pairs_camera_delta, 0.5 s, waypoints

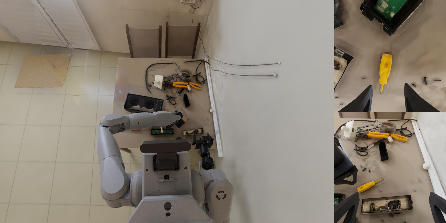R 235 163 1182, -4 -73 68, 100 -3 2, 89. L 86 94 1364, 10 28 95, -66 -70 27, 39. Camera 1413, 1 -33 -95

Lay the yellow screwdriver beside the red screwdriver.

R: position x=-1 y=+1 z=+1 rotation rx=+0.3 ry=+0.0 rz=+0.1 | L: position x=+25 y=-7 z=+11 rotation rx=+2.3 ry=+3.4 rz=+8.6 grip=+1
